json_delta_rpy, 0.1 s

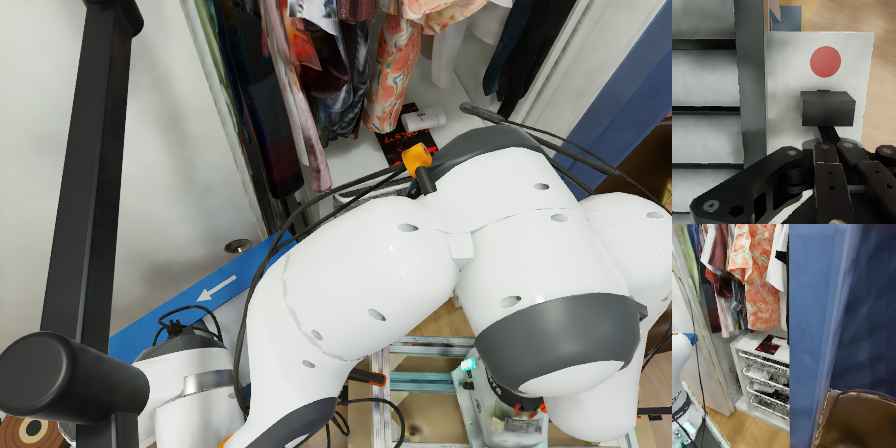R 575 106 139, 1 0 -100, -61 80 -1, 0. Camera 322 146 968, 1 -45 -89, -100 -2 0

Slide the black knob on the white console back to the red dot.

{"arm": {"position": {"x": 2.4, "y": 2.1, "z": 13.2}}}
